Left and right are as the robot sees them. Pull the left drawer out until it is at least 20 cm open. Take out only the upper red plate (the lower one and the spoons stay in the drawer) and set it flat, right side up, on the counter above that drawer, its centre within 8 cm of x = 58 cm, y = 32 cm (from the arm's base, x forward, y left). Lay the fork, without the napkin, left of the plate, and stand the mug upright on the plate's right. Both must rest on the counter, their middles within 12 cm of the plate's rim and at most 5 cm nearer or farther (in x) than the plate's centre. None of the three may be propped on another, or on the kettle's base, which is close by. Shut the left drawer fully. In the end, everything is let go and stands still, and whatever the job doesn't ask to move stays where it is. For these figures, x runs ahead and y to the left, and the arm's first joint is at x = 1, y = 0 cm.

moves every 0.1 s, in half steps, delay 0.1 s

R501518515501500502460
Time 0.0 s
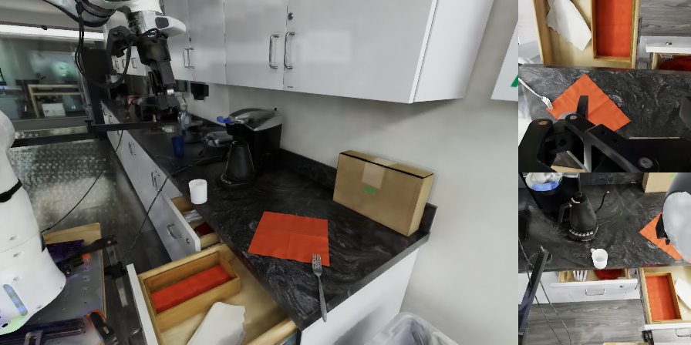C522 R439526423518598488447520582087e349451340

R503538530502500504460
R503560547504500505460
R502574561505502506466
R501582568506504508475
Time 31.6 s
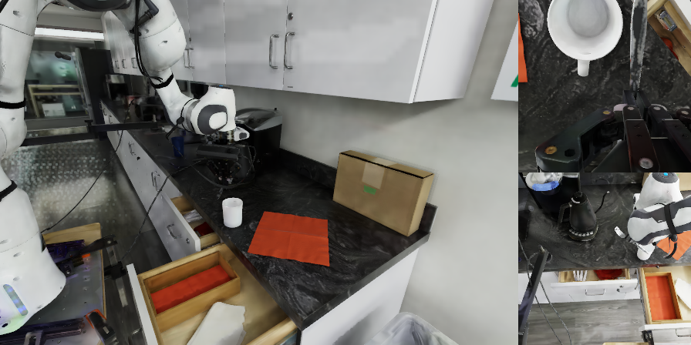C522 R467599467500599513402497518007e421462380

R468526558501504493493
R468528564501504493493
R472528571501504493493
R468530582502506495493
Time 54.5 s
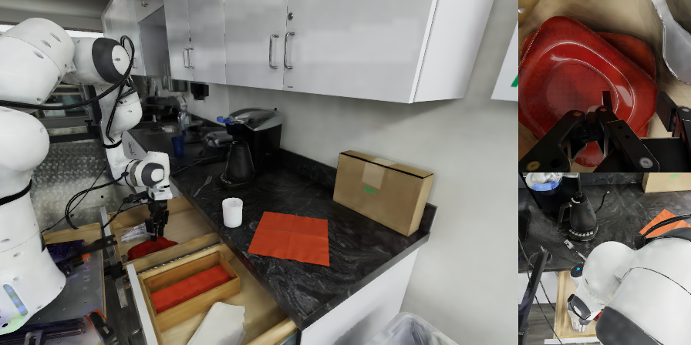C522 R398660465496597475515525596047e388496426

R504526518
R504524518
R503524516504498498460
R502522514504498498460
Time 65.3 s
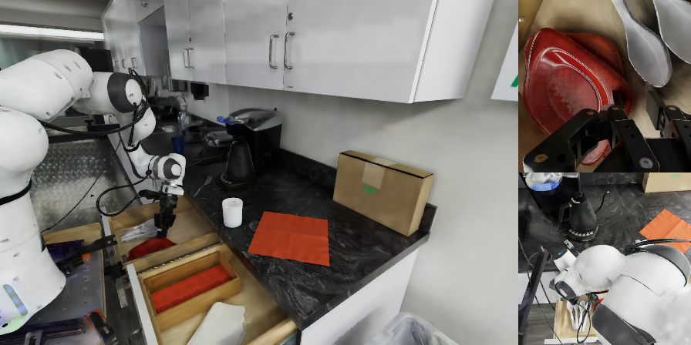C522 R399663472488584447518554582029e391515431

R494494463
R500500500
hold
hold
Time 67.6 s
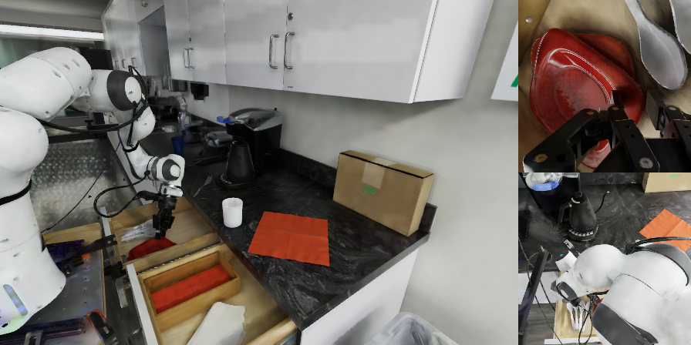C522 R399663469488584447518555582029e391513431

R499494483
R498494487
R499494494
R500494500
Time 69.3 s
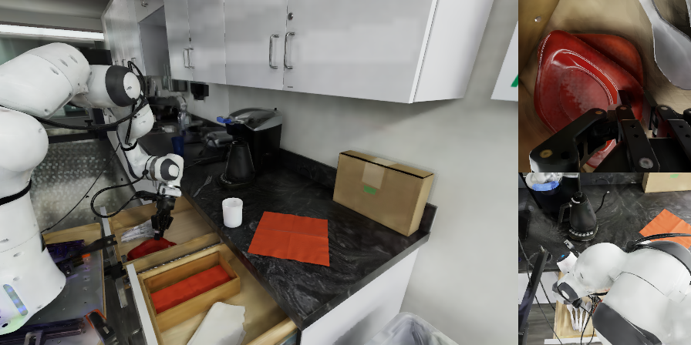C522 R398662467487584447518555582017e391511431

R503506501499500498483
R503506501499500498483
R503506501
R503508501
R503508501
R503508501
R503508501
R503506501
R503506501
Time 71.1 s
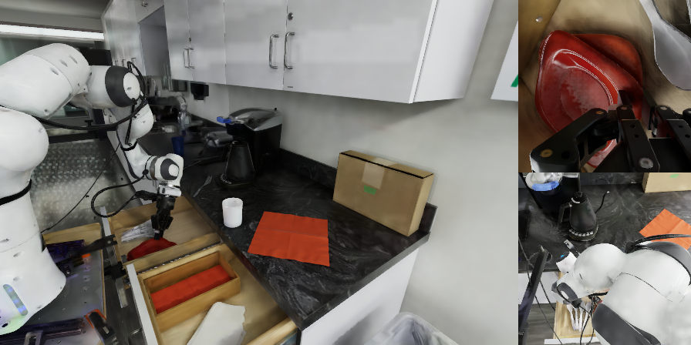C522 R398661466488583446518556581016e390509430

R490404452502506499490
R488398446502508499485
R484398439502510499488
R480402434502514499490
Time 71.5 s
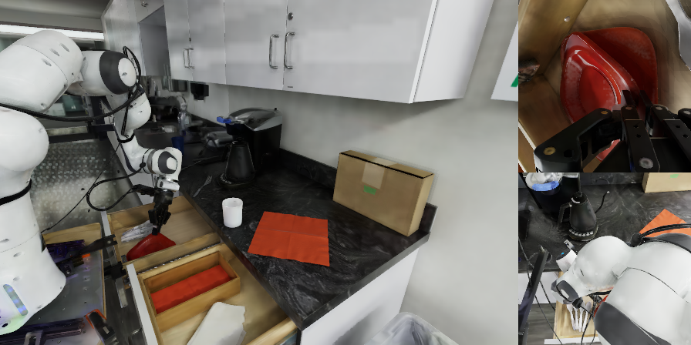C522 R398650462487583445519556580008e390500427

R475404430504520498491
R473406424503528501493
R473408433503540501494
R476408445503548501495
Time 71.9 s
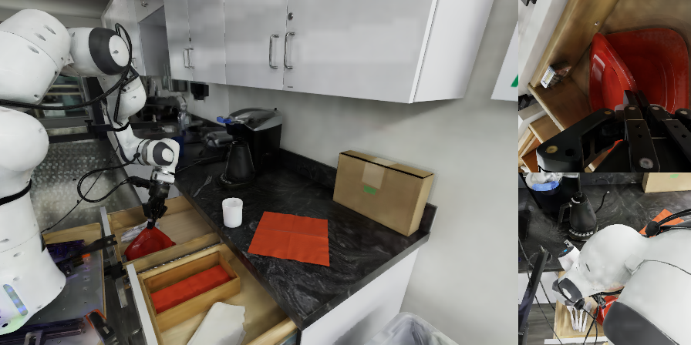C522 R396640456484583447527556578004e390488422

R486412467504556503500
R493414486505560502500
R503416496505562502500
R509416500505562502500
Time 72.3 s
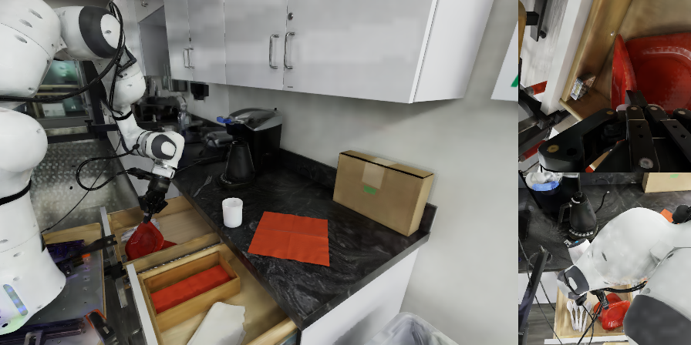C522 R396631454471583453547555569002e392480417

R513412500504562503500
R516408501504560503498
R522396505502558504498
R527386509503558505498
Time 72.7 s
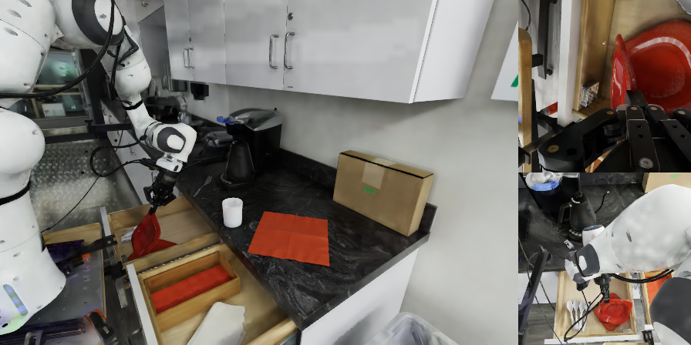C522 R402622456461585464565553554002e396474411

R520394510503548505498
R512406507503538505498
R497434499501526506498
R483456493501516506498
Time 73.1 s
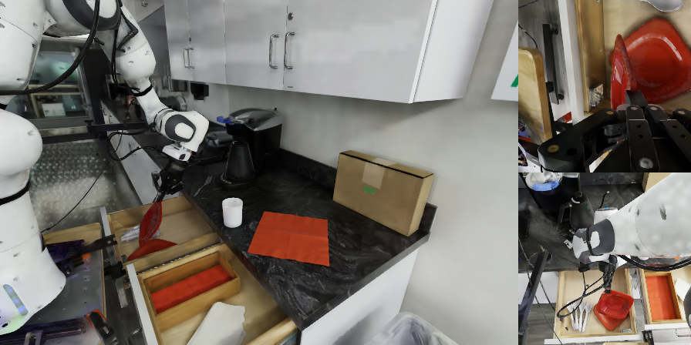C522 R408611460455585472574553542002e398469406

R477470489501512506498
R477476489501510506498
R478476491503508505498
R479474492503508505498
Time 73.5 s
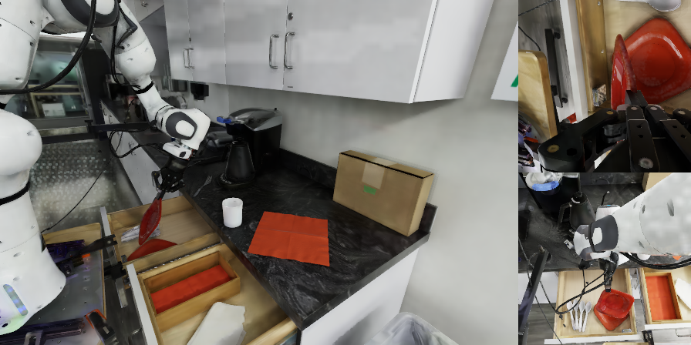C522 R408611459454584472574554540002e398467404

R483476493502506504498
R488480494
R492486497
R495494498
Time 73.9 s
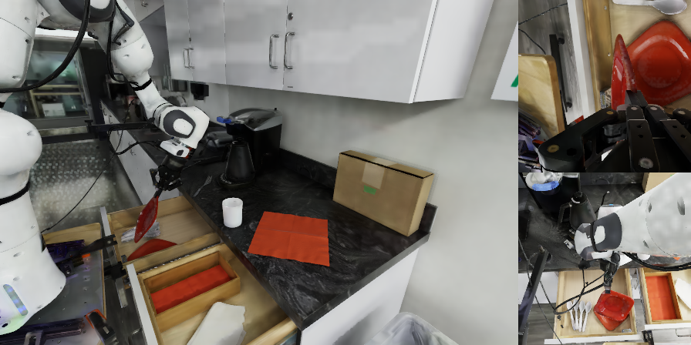C522 R406607458452584474575554538002e397465402

R500502500
R503506501
R504506503
R504506503
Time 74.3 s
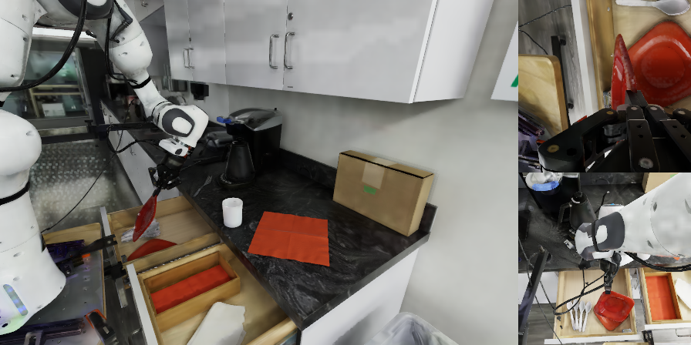C522 R405607458452584475575555538002e397465401

R502506504
R502506504
R502506504
R502506504
R504506503
R504506503
R504504505
R503502505
R503502505
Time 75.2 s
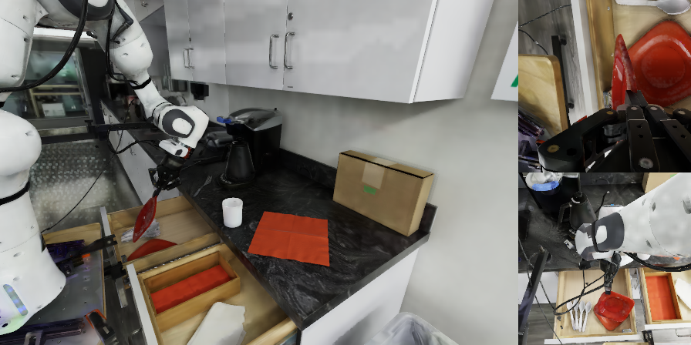C522 R405608458452584474575555538002e398465402

hold
hold
hold
hold
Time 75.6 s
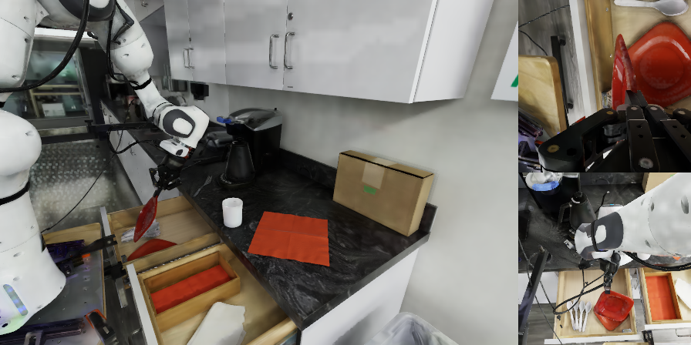C522 R406608458452584474575555538002e398465402

hold
R516486506501508502498
R533474513500516504498
R560454524498532510498
R581434530497542512498
R589432533498546514498
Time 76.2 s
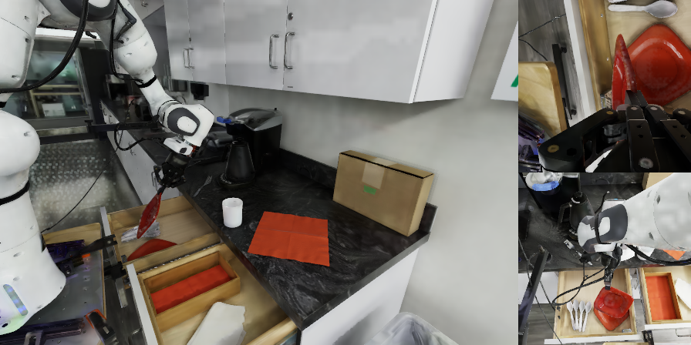C522 R412604461448583480577556530002e401465401

R588436536498546514498
R570448531497538512498
R565460533496536511498
R566468537496538511498
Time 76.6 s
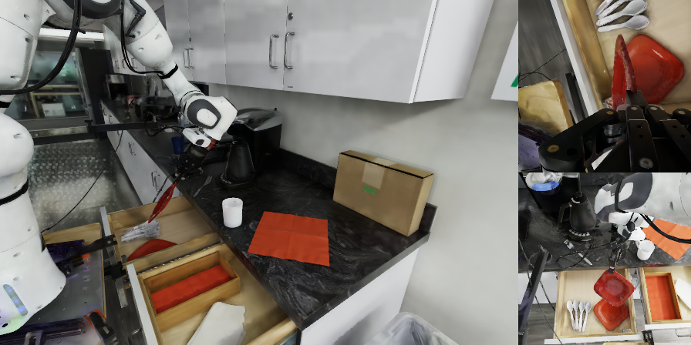C522 R426595466440580492579560513002e406466399

R562476537496534511498
R569482538497536512498
R576486539497536512498
R574490540499534512498
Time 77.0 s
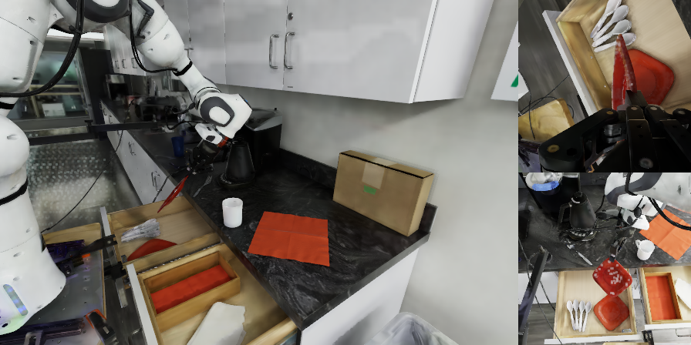C522 R436591471437578503578563498002e411468399

R580494542499536512498
R582498543499536512498
R580498542499536512498
R582500543501536511498
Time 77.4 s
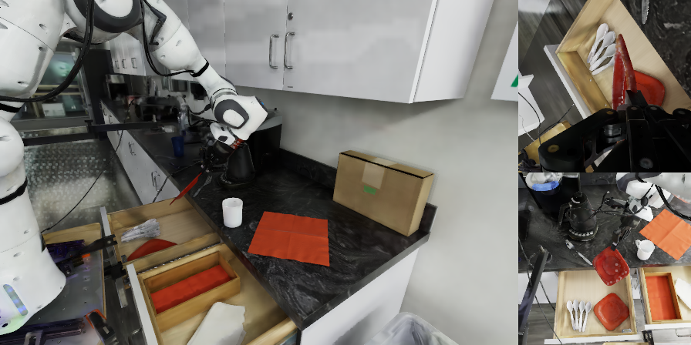C522 R448591477436575516573566485002e417473400

R584500546500536509498
R581500545500534509498
R579508549500530509498
R579518553500528509498
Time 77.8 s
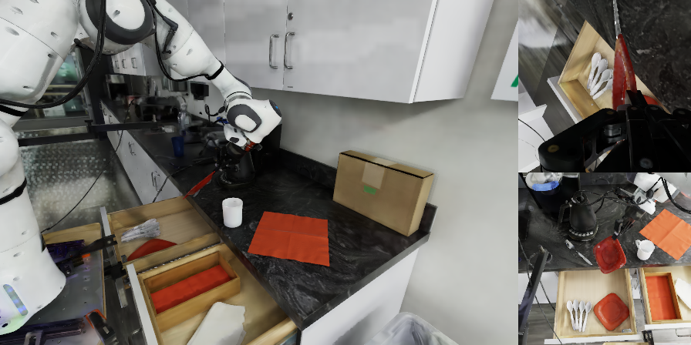C522 R460591483438573528568568473002e422479401

R565522549500522509498
R556540549499514507498
R547554548499508507498
R543560535500504504498
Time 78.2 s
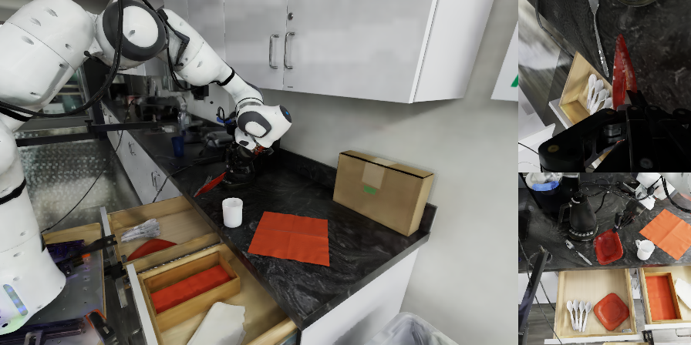C522 R469596489439572533564569467002e427487404

R540564519
R539562503
R539560495
R541568489
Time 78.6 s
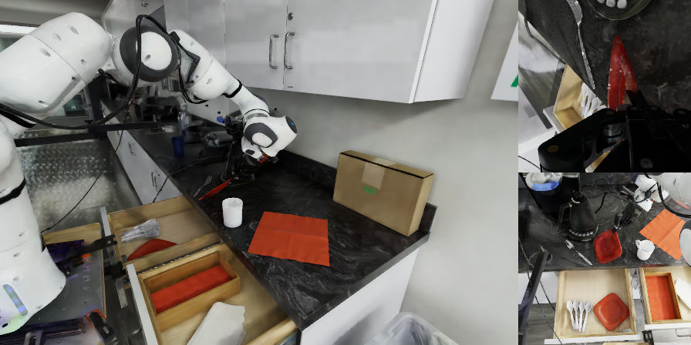C522 R473604490438571534562571466003e432496406

R539572488
R531562492
R525556492
R520550495
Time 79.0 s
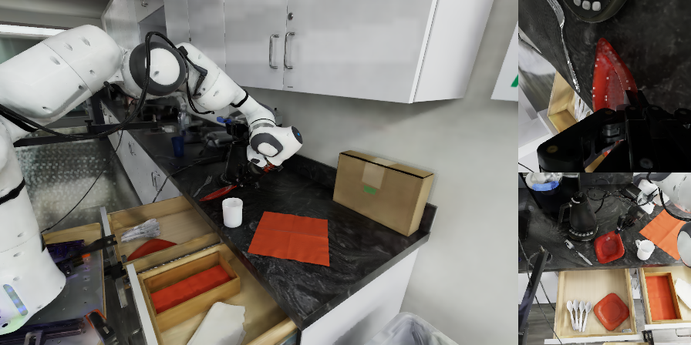C522 R478611489438570534561571465004e435503405

R517546494
R515542495
R513540494
R513538494
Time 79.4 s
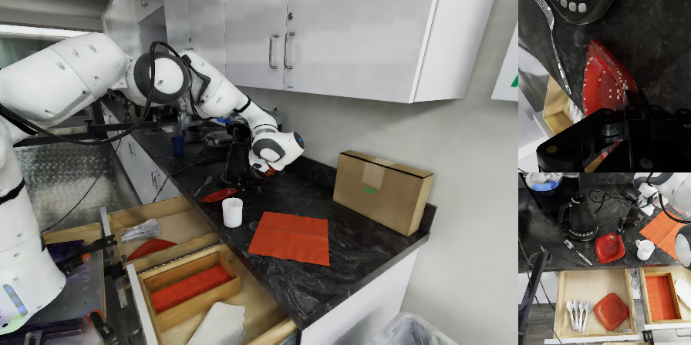C522 R479615489438570535561571465005e437506405

R513538494
R512542492
R512540492
R510536493
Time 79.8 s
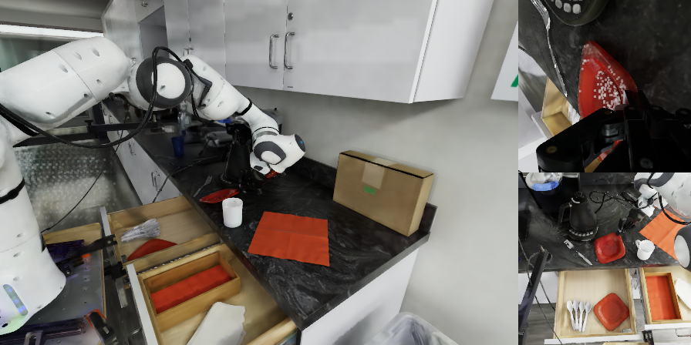C522 R480617488437570535560572465006e437508405

R507532492501496497494
R507528492501496497494
R506526493501496497494
R506524493500496496534
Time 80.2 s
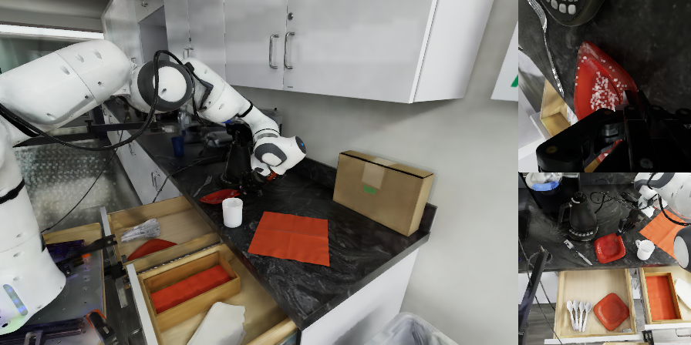C522 R480618488437570535560572465006e438510405

R506524493500496496534
R506524493500496496532
R506516495500496496523
R508504498500496496513
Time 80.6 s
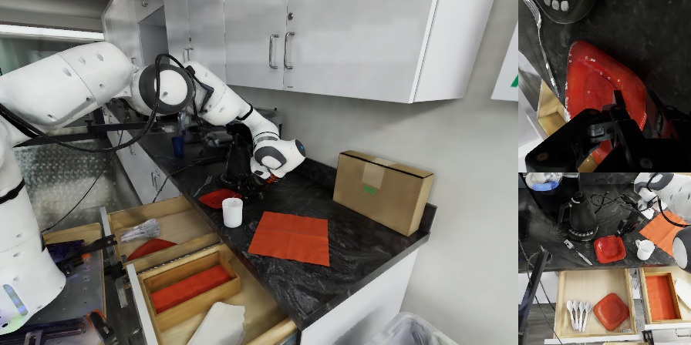C522 R480622488437570534561572465035e438511405

R508494498
R506490499
R501492497
R496496497
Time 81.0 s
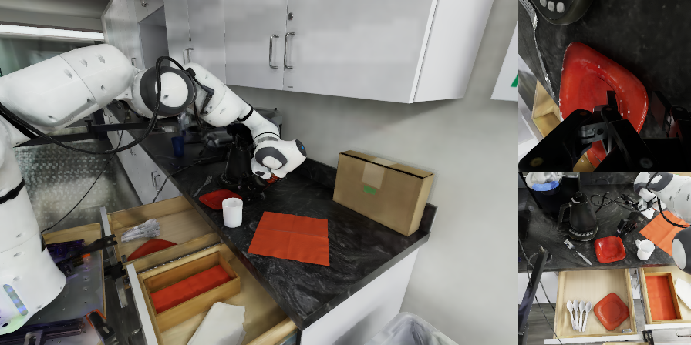C522 R482621488438571534562570466039e438512406

R494498496
R494498496
R494498496
R495496498
R495496498
R495496498
R494496496
R496496495
R496496495
R496496497
R499496498
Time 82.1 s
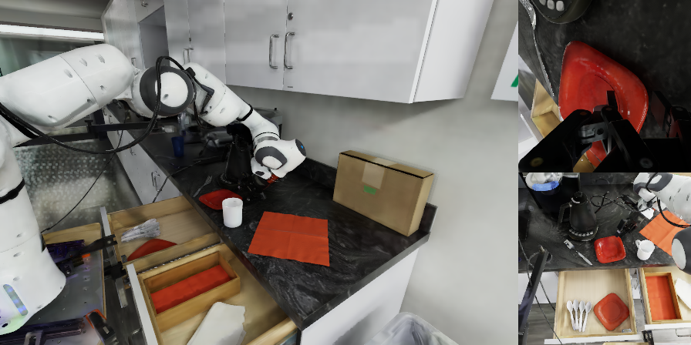C522 R481621488438571533562570466039e438512406

hold
hold
hold
hold
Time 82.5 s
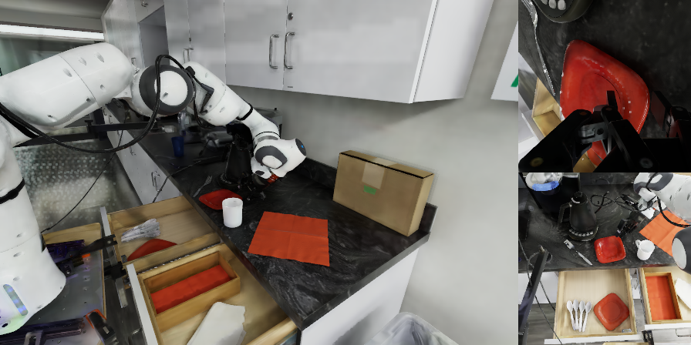C522 R481621487438571533562570466039e438511405

hold
R513496494
R527490487
R529456482500498500500
R529422482501496497500
R499420480500484491500
R466432476499472483500
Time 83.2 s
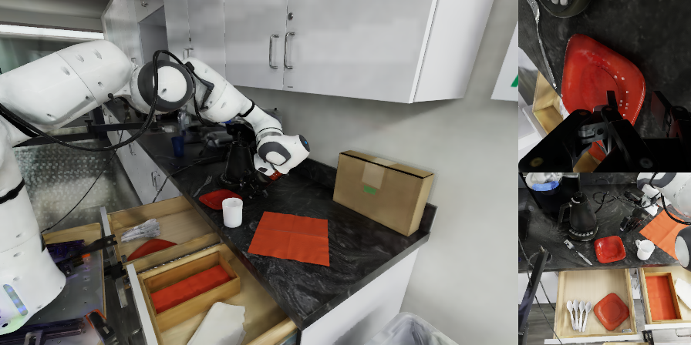C522 R484614484438572531564569467039e437507405

R433460472496460478500
R412480469497454475500
R408496469498454472500
R411500467500454471500
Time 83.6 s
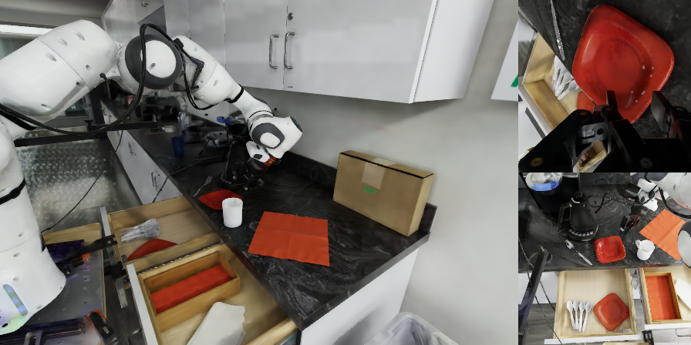C522 R474608481441579516577561480039e431496406

R412502464501452471500
R413502462502452472500
R412504464506452475500
R411506467509452476500
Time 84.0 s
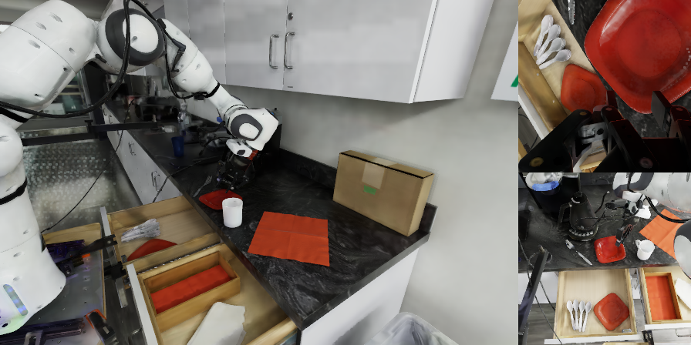C522 R460609476449586501586551499039e420485408

R438504476509464482500
R439508478510466484500
R436510482512462483500
R449510486511468486500
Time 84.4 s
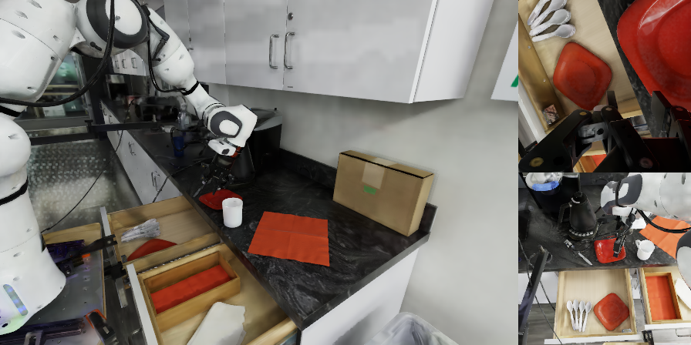C522 R449610472456590493588544517039e412477407

R438514490514466487500
R430516493516462488500
R441514497515466490500
R434516496515464490500
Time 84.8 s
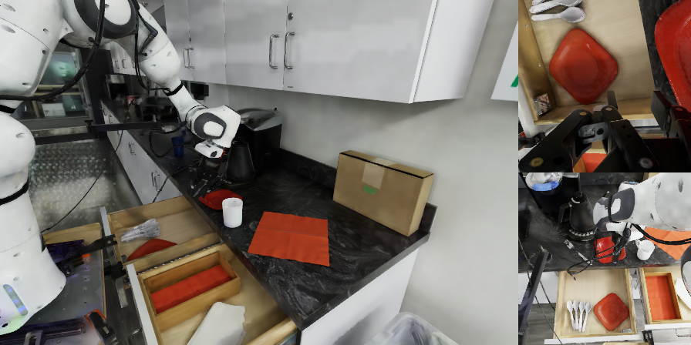C522 R440613470461592490586540531039e407473406

R430518498517462490500
R443514501515466490500
R436516500515464490500
R431516500517462490500
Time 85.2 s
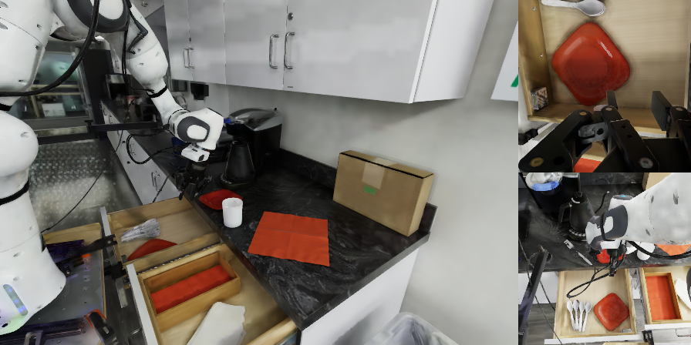C522 R428616467467594489580534550039e402470405

R444512502515466490500
R436514501515464490500
R432516501517460490500
R443512505515466490500
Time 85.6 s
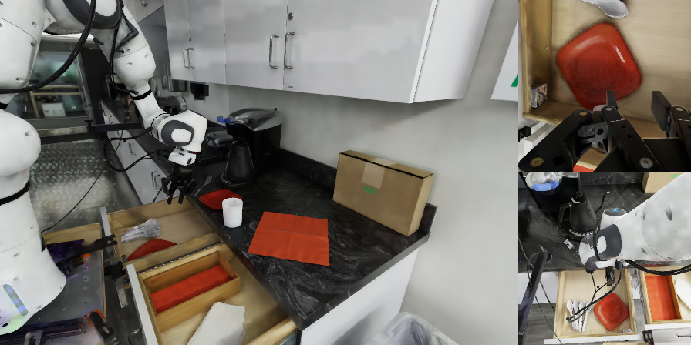C522 R417620466472595488571529565039e398468405

R436514504515464490500
R431514504517462490500
R444512507515466490500
R436514506515464490500
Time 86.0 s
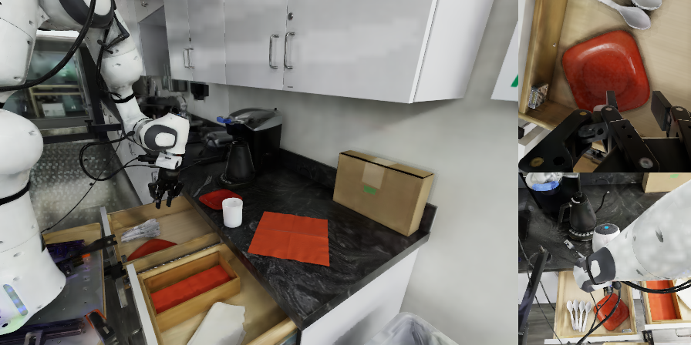C522 R406623464478597488559523578039e394467405

R432516506516462492500
R442512508516466492500
R435514507516464492500
R428514508516462492500
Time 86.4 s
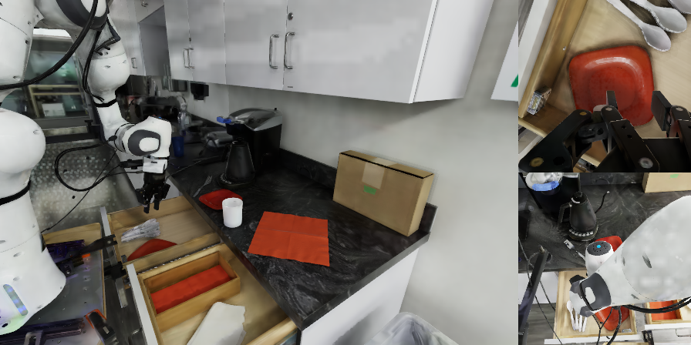C522 R396626462483598490545517588039e390466405

R439510511514466493500
R432514510516464492500
R427516510516462492500
R439516511514466493500
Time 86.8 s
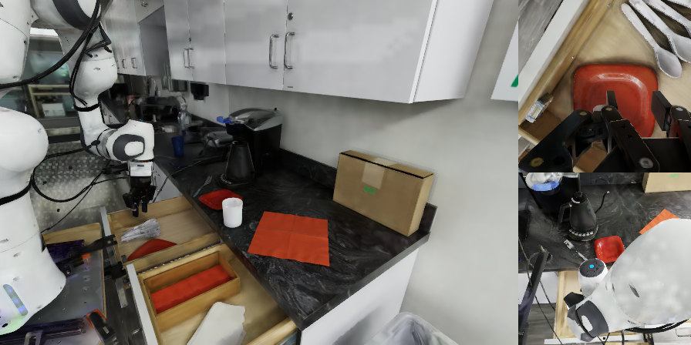C522 R385628460489599492529511595039e385466406

R430518511514466493500
R426520511514464491500
R428522512514466491500
R422522508511468490500
